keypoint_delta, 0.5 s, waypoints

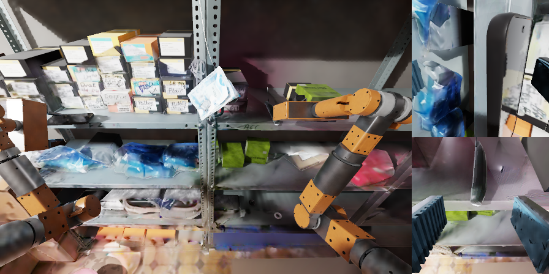R 282 295 530, 1 56 83, 100 0 -1, 52. L -568 376 573, -7 57 82, -3 -82 57, 88. Base. Camera 367, 0 59 81, 100 -1 0

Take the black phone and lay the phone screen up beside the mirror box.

R500500500495500500504500500 L499490500502495500502498505 B500500500
